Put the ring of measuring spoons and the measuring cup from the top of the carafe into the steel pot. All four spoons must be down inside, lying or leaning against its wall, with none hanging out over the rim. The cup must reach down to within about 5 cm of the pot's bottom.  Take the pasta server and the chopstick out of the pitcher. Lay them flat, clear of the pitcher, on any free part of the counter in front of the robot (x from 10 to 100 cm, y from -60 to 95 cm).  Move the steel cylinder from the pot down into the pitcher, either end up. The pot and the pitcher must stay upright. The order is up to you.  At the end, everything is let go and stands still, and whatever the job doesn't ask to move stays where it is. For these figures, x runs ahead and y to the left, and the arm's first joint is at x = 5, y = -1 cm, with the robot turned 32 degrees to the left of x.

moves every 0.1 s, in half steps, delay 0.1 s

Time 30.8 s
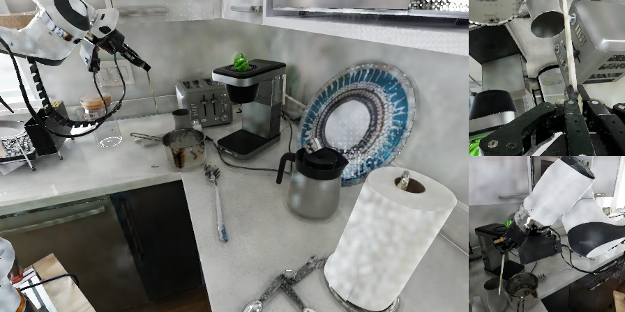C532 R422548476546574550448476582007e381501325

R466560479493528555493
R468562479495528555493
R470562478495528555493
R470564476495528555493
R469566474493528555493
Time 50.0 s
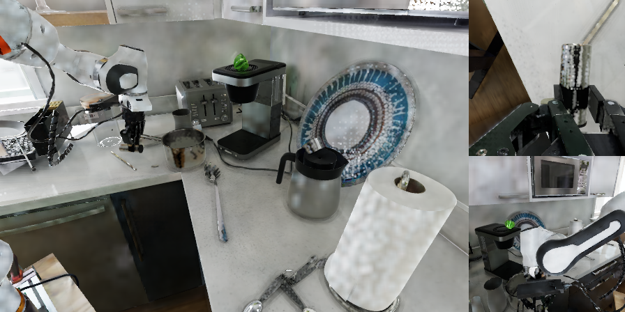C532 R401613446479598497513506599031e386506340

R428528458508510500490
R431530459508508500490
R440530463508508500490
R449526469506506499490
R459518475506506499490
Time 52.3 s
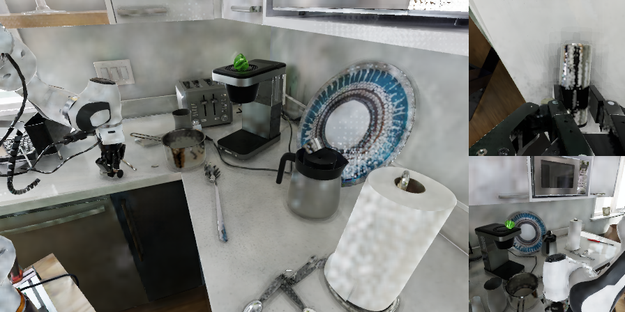C532 R384631437480598504520501598031e382504335

R502496508
R503498503
hold
hold
hold
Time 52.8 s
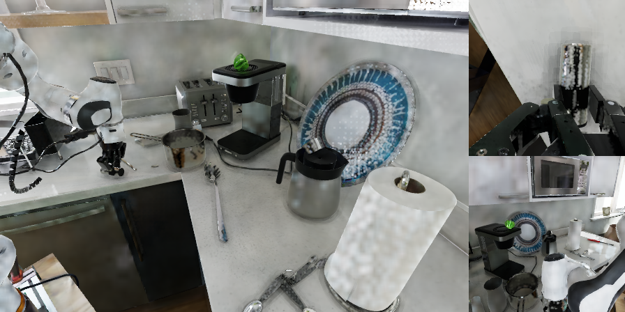C532 R385631438480598504520500598031e382504336

R499500496
R499500496
R499500496
R499498496
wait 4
R500498500502500500514
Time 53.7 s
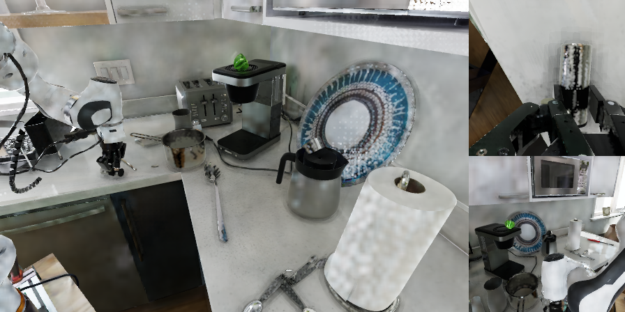C532 R385631438480598503520501598031e382504336

R500500500502500500512
R500500500502500500512
R500500500502500500506
hold
hold
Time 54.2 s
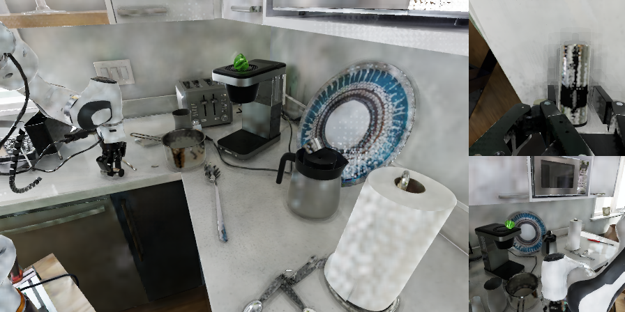C532 R385631438480598504520500598043e382504336

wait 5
R503500497504500516500
R505500495506500534500
R513502493509500545500
R522504489508500550500
R522506489506498552500
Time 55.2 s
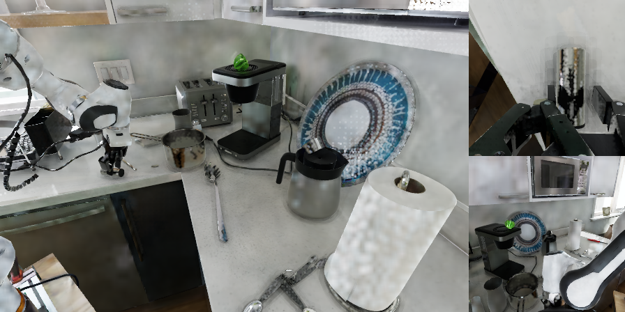C532 R385630438462592510521498598043e384505336

R517506492507498554500
R512506499507496556500
R512504505507496556500
R513506509508496558500
R513506511508496558500
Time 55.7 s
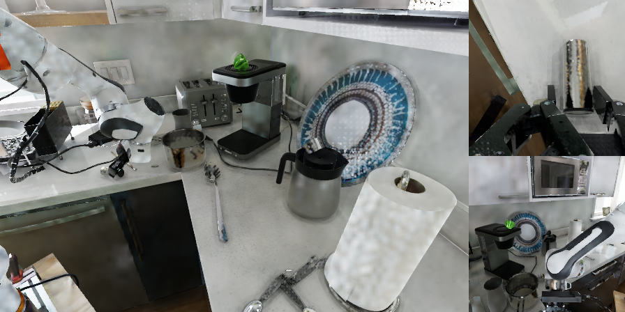C532 R387629436434573516521498598043e390507341

R515508511508496558500
R517508510508496558500
R515508511504496542500
R511508510500496527500
R504506509497496515500
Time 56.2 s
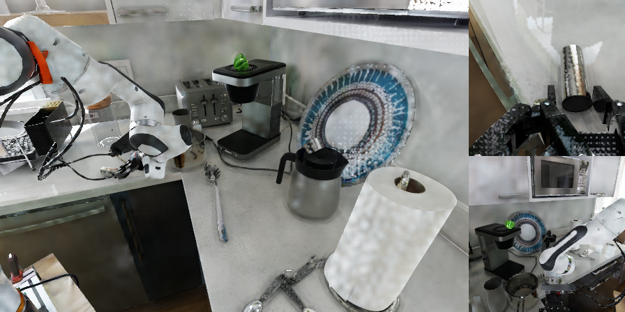C532 R390630436416550520522498598043e398513349

R498500509496496509500
R498496507496498507500
R499498504496498507500
R500502502495498505500
R502506501
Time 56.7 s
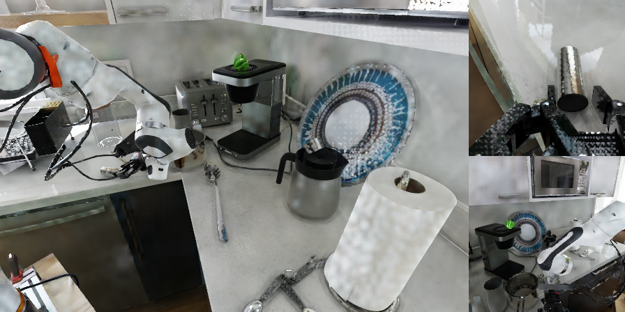C532 R389629437414547518520498598043e400515351

R504506499
R503502497
hold
R501498496
R499498496
